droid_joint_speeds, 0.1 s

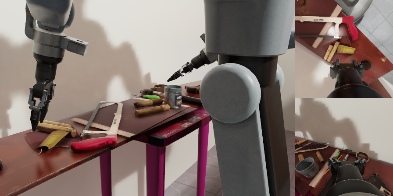R joints -88 56 42 111 23 -25 -25, 435 -289 75, 75 36 -56, 43 -90 -1, 95. L joints 30 -22 19 -108 41 -11 73, 413 368 50, 21 12 -97, -65 76 -5, 56. Camera -256 751 296, 60 -76 -24, -79 -62 0

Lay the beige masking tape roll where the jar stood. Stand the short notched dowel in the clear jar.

[0.34, -0.17, -0.08, -0.30, 0.06, -0.22, -0.12, 0.07, -0.06, -0.15, 0.09, -0.09, 0.32, -0.19, 0.05, 0.54]
